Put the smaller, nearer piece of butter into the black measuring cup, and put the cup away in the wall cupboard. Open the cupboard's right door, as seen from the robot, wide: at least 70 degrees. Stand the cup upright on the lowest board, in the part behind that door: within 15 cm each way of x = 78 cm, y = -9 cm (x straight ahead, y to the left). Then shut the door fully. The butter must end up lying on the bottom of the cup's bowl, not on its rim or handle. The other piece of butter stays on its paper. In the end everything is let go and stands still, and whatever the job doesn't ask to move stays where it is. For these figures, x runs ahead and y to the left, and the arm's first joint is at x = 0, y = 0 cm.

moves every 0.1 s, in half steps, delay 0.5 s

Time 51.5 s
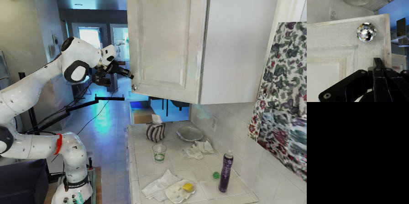C520 R476547480564550558432502573000e343587409

R564508556502524502500
R570504562502526502500
R561500550502522502500
R569498550502524502500
R575496547502526500500
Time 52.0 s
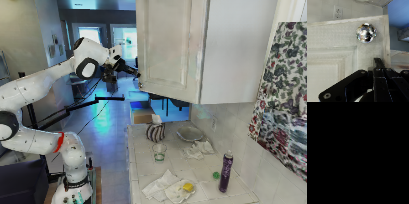C520 R483548492570550551440502580000e345580418

R583494551502528500500
R571494540500524498500
R577494539500524498500
R581494539500524498500
R589492542500526498500
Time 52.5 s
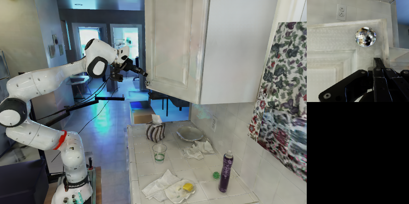C520 R494550504575550543450500586000e350571430

R574492533502524498500
R582492533502524498500
R586492530502524498500
R590490530502524498500
R576490525502520498500
